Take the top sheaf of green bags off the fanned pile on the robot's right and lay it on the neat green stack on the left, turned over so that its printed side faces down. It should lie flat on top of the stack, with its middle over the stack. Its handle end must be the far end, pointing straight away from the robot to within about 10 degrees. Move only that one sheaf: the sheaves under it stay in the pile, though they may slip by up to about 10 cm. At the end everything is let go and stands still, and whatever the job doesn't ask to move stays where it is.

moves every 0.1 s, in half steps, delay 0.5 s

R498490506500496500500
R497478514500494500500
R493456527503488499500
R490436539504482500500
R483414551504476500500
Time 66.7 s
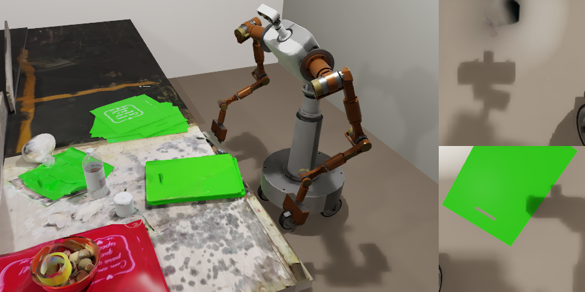C533 R496870820480598491461500592084e580762860 L596870623477597493461497592083e681754650 E500542

R482400560505472498500
R481394561504470500493
R480394563504470500493
R480394563505470498500
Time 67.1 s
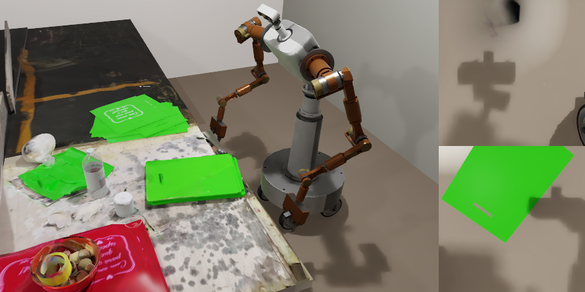C533 R495863823481598491454500589084e579760866 L596870623477597493461497592084e681754650 E500542

R479394561505468498500
R479394561504468500494
R481394561504470500494
R483394562505470498500
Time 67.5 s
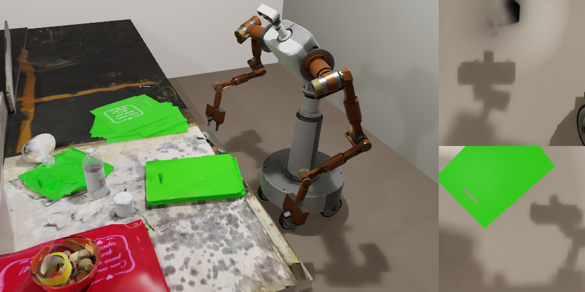C533 R491841835484598490436497577079e574753884 L596870623477597493461497592084e681754650 E500542

R481394561505470498500
R482394560505470498494
R482394560505468498494
R482394560507468499500
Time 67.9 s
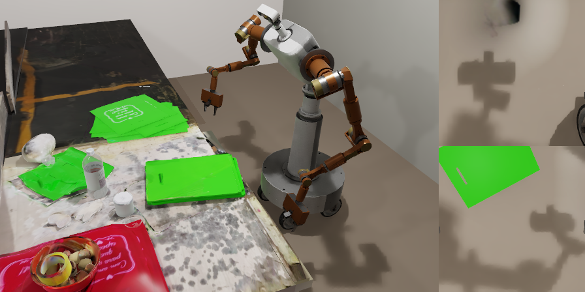C533 R486818847487599489419496559074e564740904 L596870623477597493461497592084e681754650 E500542

R484394560507470499500
R483394558505470498494
R481396557505470498494e481412531
R465398544505468498495e460422524
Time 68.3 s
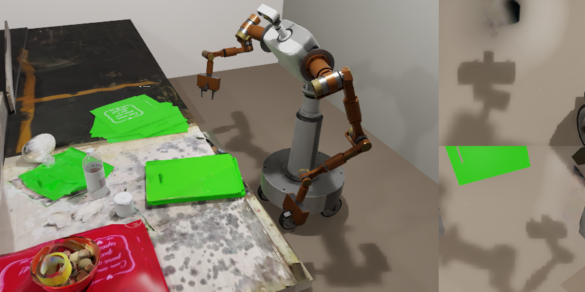C533 R481795860491599490408495539069e554722920 L596870623477597493461497592084e681754650 E500542

R451398530505464498500
R428410503504464506494
R412426482503468510495
R403436467503468510495
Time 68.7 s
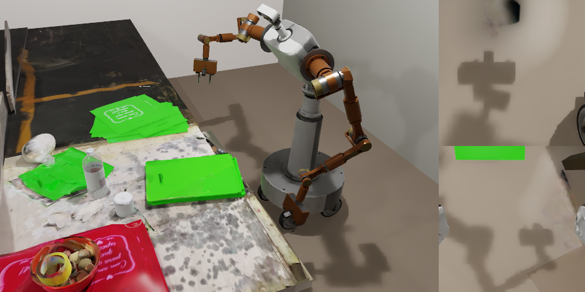C533 R477771873493599492401495515064e548703929 L596870623477597493461497592084e681754650 E500542

R399442457503468508500
R400444455501470507495
R401446456501470509495e403456474
R416454462501474507500
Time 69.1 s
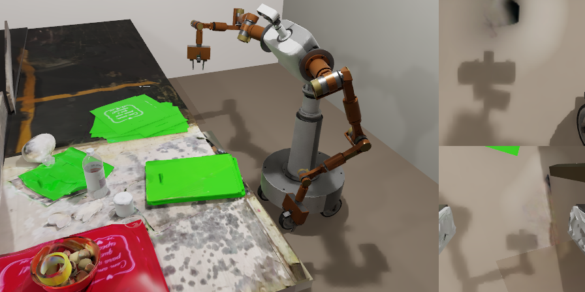C533 R464751878493600494401492489058e535690932 L595870623477597493462497592084e681754649 E500542

R427460466502478505500
R453474477502486505500
R474486485501492503500
R490496494
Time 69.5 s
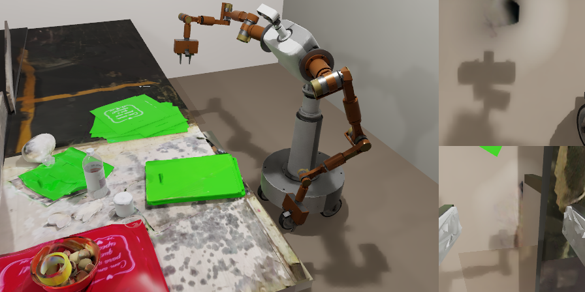C533 R442738870488599493407486465051e514680929 L596870623477597493462497592084e681754649 E500542

hold
hold
hold
B504503504
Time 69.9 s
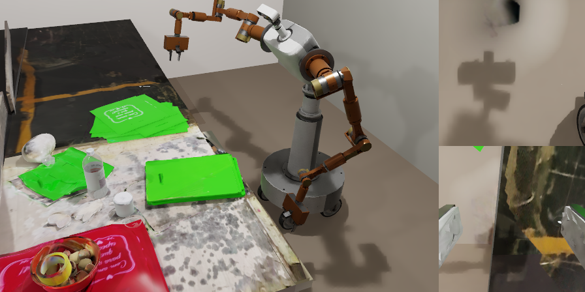C533 R428730863484598491414482452050e501673925 L596870623477597493461497592084e681754649 E500542

B508506507
B511510510
B514512510
B514513511
B515513512
B515513512
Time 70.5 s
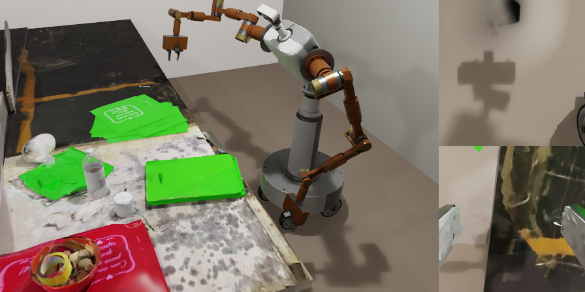C533 R427730862484598491414482451050e499672923 L596870622477597493461497592084e681754649 E500542

B515513512
B515513512
B514513512
B514512512
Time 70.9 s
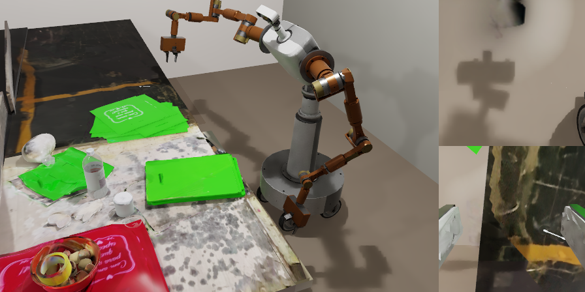C533 R423730855485598491415482450050e495673918 L597870618477597493460497592084e681754646 E500542

B514512511
B514512511
B515513512
B515513512
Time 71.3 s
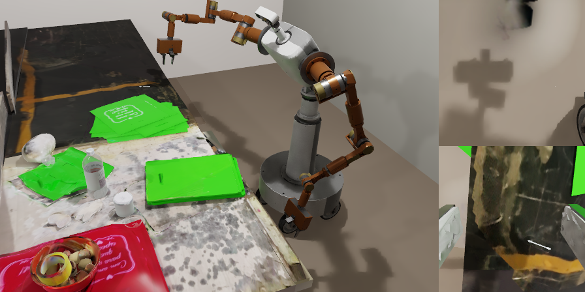C533 R419730845485598491416482448050e489672910 L598870612477597492458497591084e682754643 E500542

B515513512
B515513512
B514512512
B514512512
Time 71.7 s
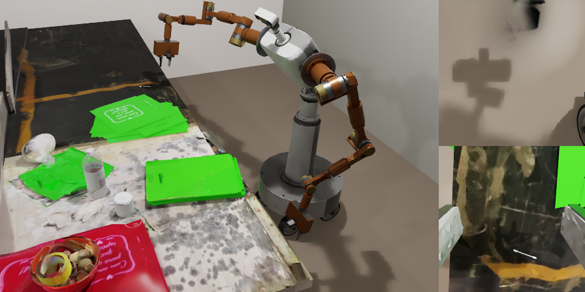C533 R415730836485598490418482446050e484672902 L599870607477597492456497590084e682754639 E500542

B514512512
B515513512
B515513511
B515513512
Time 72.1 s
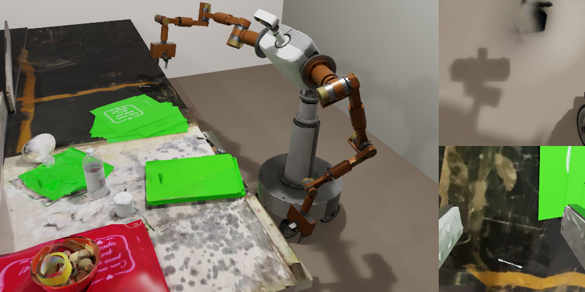C533 R411730826485598490419482444050e479672894 L600870601477597491454497589084e683754636 E500542

B515513512
B514513512
B514512512
B514512512
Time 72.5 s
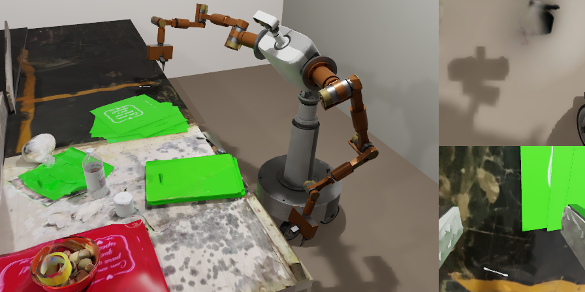C533 R408730817486598490420482442050e473672886 L602870596478597491452497587084e683754632 E500542

B515512512
B515513511
B515513511
B515513511
